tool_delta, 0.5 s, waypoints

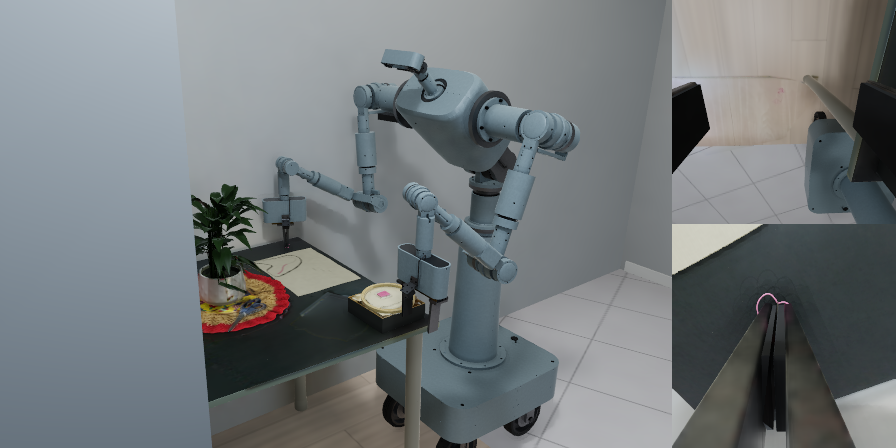R -185 854 2129, 1 100 0, -99 1 -14, 0. L 209 750 1365, 0 100 3, -56 -2 83, 88. Camera 873, 0 34 94, 100 0 0

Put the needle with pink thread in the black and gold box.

R516500481499500500499 L502498499500500500499
